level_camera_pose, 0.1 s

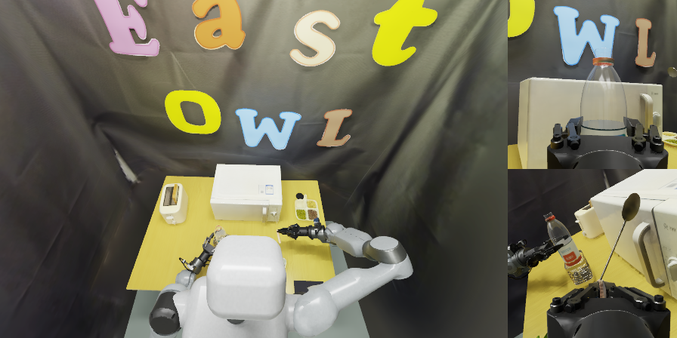R 145 1171 482, -90 41 18, 34 37 86, 9. L -184 1200 477, 55 -14 82, 83 -2 -56, 63. Camera 1382, 0 78 62, 100 0 0
R536793371410541518534537586009 L454800369555486582583498444063

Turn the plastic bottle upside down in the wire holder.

R533791371408536516529535589000 L454793369555486582583499444054
